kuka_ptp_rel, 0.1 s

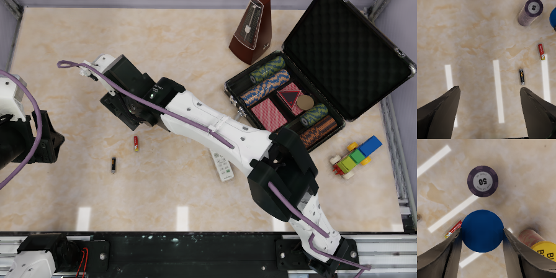R joints 53 129 113 -34 1 -1, 345 149 106, 39 52 -76, 80 -60 0, 47. L joints 1 50 56 -49 5 5, 242 302 216, 73 -6 -68, -9 -100 0, 69. Camera 45 -30 779, 31 -1 -95, -1 -100 1

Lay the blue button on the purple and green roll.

R: PTP_REL {A1 0.02, A2 0.03, A3 0.13, A4 -0.05, A5 0.02, A6 0.01}
R: GRIP(2.6)
L: GRIP(69.7)
